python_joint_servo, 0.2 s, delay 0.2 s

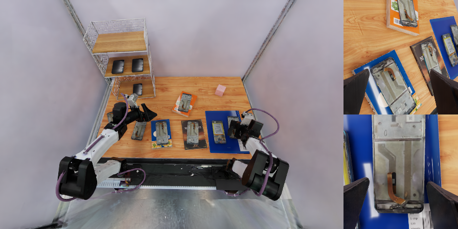R joints -26 66 19 0 -16 -11, 253 -397 34, 71 -7 -70, -14 -99 -5, 84. L joints -9 64 32 6 30 -25, 302 156 166, 68 -63 -38, -35 -73 59, 84. Camera -114 11 864, 51 2 -86, 2 -100 -1
right.servo_j([-0.454, 1.160, 0.334, -0.002, -0.273, -0.186])
right.gripper.move(0.084)
left.servo_j([-0.160, 1.112, 0.550, 0.103, 0.527, -0.435])
left.gripper.move(0.084)

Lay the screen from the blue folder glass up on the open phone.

right.servo_j([-0.428, 1.146, 0.310, 0.001, -0.251, -0.269])
